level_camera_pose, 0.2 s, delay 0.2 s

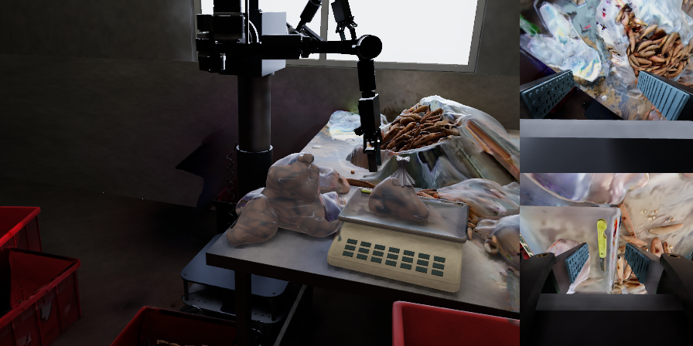R 346 447 1296, 16 98 -8, 41 1 91, 55. L 430 166 2262, 30 95 -10, 32 -20 -93, 84. Base. Camera 641, 0 34 94, 100 0 0
R586612574516598492541501591055 L607542816530595490532480407084 B500500500

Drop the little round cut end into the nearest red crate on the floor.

R594619592513599490539504592056 L607541815 B500500499
